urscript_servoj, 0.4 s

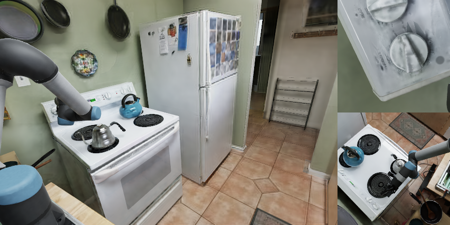R joints -151 -60 111 -201 -43 89, 595 -416 251, 93 -15 -34, -25 43 -87, 85. Camera -584 60 550, 51 -77 -37, -85 -53 -7
servoj([-2.6296, -1.0514, 1.9379, -3.5039, -0.7480, 1.5593])
rq_move(0)

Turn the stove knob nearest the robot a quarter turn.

servoj([-2.6332, -1.0602, 1.9455, -3.5024, -0.7451, 1.5537])
